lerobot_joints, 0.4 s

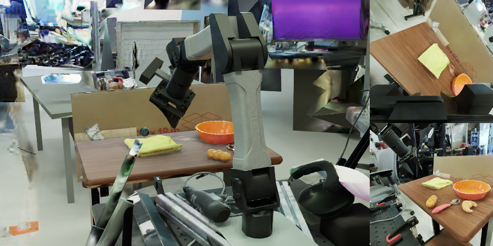R joints 6 106 87 -32 -7 -47, 473 39 134, 60 19 -78, 69 -61 39, 54. Camera -768 369 501, 92 -26 -28, -27 -96 0
{"j1.pos": 6.0, "j2.pos": 106.3, "j3.pos": 86.7, "j4.pos": -32.0, "j5.pos": -7.1, "j6.pos": -46.9, "grip.pos": 72}

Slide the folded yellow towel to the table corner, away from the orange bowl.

{"j1.pos": 8.3, "j2.pos": 121.4, "j3.pos": 99.2, "j4.pos": -37.2, "j5.pos": -8.0, "j6.pos": -68.3, "grip.pos": 58}
